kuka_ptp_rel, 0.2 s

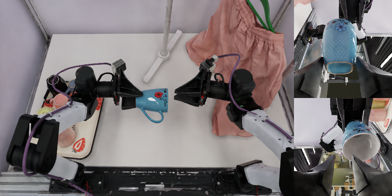R joints 16 70 35 34 -60 91, 230 -63 281, 22 98 0, -1 0 -100, 35. L joints -15 84 37 44 75 -87, 232 64 242, 0 -100 -1, 0 -1 100, 64. Camera -170 17 948, 50 3 -87, 1 -100 -3

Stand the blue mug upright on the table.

R: PTP_REL {A1 3.60, A2 0.82, A3 0.51, A4 0.14, A5 3.76, A6 -0.09}
R: GRIP(34.0)
L: GRIP(23.0)
